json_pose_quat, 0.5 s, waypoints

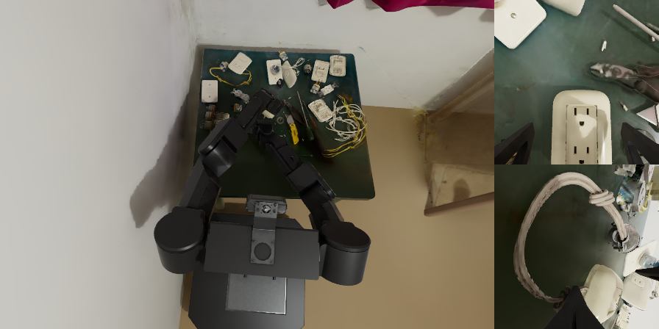R 572 -3 13, 79 9 -60, 60 5 80, 0. L 646 -41 51, 43 -29 -86, -58 -81 -1, 79. Camera -12 46 1195, 30 1 -96, 7 -100 1
{"right": {"position": [0.572, -0.003, 0.013], "rotation": [0.293, 0.600, 0.664, 0.336], "gripper": 0.000}, "left": {"position": [0.646, -0.041, 0.051], "rotation": [0.075, 0.917, -0.295, 0.257], "gripper": 0.079}}

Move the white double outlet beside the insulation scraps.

{"right": {"position": [0.525, -0.023, 0.050], "rotation": [0.279, 0.603, 0.667, 0.338]}, "left": {"position": [0.655, 0.021, 0.087], "rotation": [0.079, 0.942, -0.199, 0.259], "gripper": 0.057}}
